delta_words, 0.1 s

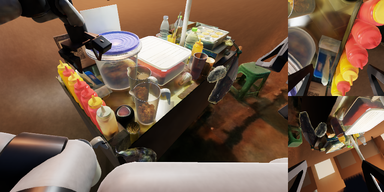R 311 176 253, -1 63 78, -87 -39 30, 89. L -197 252 411, 1 100 2, -49 3 -87, 89. Base. Camera 516, 0 71 70, 100 0 0

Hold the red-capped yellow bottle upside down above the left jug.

R right 0 L left 17 down 11 away 1 tipnear 2 open 1 B500500500
